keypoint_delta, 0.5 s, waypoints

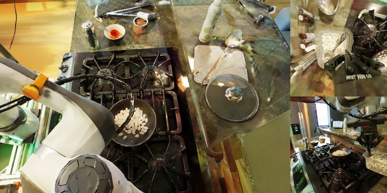R -51 594 -38, 7 99 -14, -36 16 92, 3. Camera 798, 0 89 46, 100 0 0

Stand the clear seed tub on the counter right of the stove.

R516595418490500501497499494
